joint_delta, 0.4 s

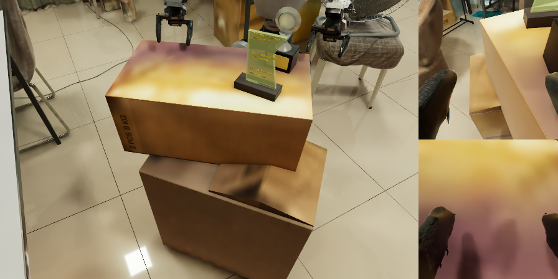R joints 5 -34 -15 -9 16 36 36, 309 -262 843, 80 26 -54, 36 -93 9, 79. L joints 42 12 2 -41 -2 15 -12, 222 175 846, 95 -7 -31, -12 -99 -11, 79. Camera 1044 158 1321, -62 -26 -74, -37 93 -2

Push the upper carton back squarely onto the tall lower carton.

R532405447587508450604500 L626493490518489344468500
